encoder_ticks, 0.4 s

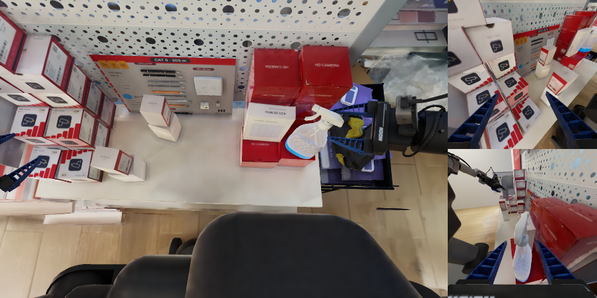R joints -23 -97 30 -92 10 -66 -11, 364 -236 317, 20 92 -35, 98 -21 0, 65. L joints 51 90 20 -68 5 -72 24, 291 534 271, 75 -52 -42, -57 -82 0, 98. Camera 145 21 838, 28 1 -96, 4 -100 0
1787,949,2392,1002,2161,1294,1919,65,2630,3069,2274,1276,2104,1232,2316,98

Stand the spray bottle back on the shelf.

1769,969,2401,977,2183,1329,1935,67,2630,3069,2274,1276,2104,1232,2316,99
